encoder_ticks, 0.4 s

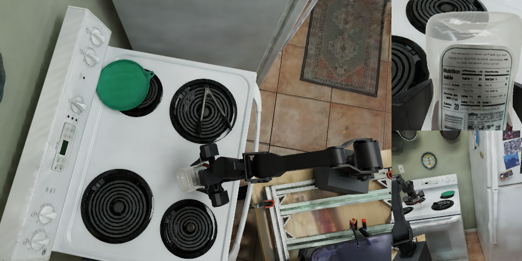R joints 15 113 78 -5 -2 -11, 519 147 109, 72 23 -65, 40 -91 12, 68. Camera 510 233 1153, 4 -22 -97, -98 -20 0
2220,3338,2931,1989,2024,1920,68

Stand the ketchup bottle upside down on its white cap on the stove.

2223,3383,2717,2548,2035,1996,27
